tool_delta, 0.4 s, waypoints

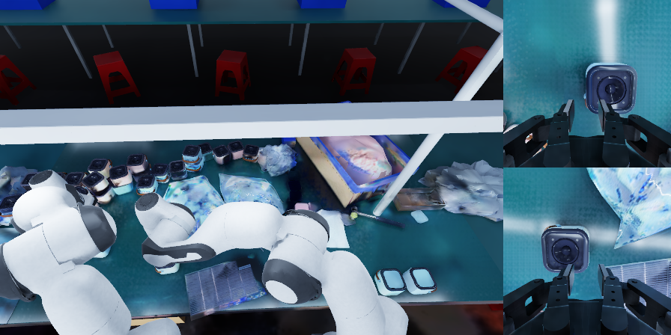R -306 955 402, -2 100 -2, 99 2 16, 30. L -674 974 511, 1 100 0, -4 0 -100, 30. Camera 1114, 1 76 65, 100 -1 0

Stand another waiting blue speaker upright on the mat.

R507497508498502501501 L500500500500500500501
